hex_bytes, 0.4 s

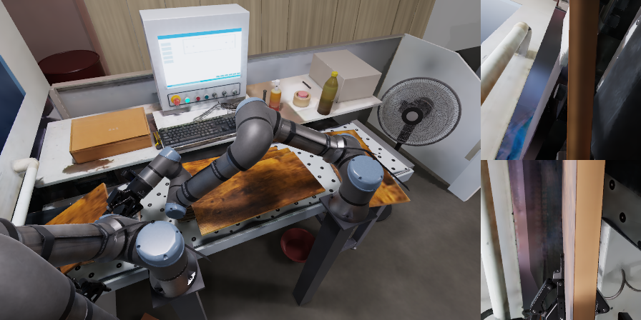R -458 766 494, -62 34 -71, 33 93 16, 53. L -596 840 333, -68 9 72, 33 93 19, 14. Camera 978, 0 70 72, 100 0 0

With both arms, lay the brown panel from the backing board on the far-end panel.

8037FB81D7FF7FE7F9FEE7FD8027FC800800800FFF
